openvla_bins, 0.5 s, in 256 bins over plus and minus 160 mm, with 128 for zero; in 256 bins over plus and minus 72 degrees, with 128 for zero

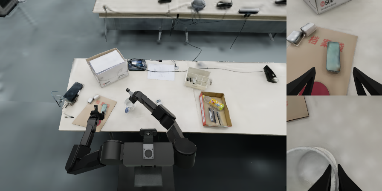R -107 33 1422, -37 19 91, 61 -68 40, 10. L -378 140 1332, 7 -38 92, 100 8 -5, 64. Camera 1358, 0 -49 -87

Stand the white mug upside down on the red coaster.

128 126 125 128 128 128 0 128 128 128 128 128 128 167
